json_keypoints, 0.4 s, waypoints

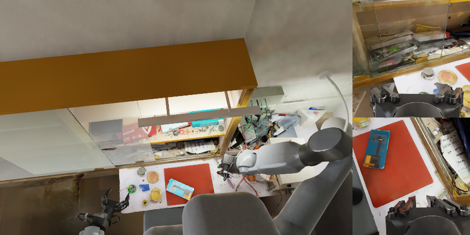R 371 -169 106, 16 27 -95, 94 -32 7, 25. L 300 321 116, 78 -25 -57, -30 -95 0, 89. Camera 33 42 1423, 44 -1 -90, -6 -100 -2
{"right": {"points": [352.4, -201.2, 219.9, 349.9, -161.8, 104.4, 392.7, -176.4, 107.4]}, "left": {"points": [206.2, 350.4, 184.7, 284.0, 268.5, 116.6, 316.7, 372.9, 116.3]}}

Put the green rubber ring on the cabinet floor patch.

{"right": {"points": [355.2, -277.8, 191.8, 334.1, -272.8, 71.6, 380.3, -275.9, 72.2]}}
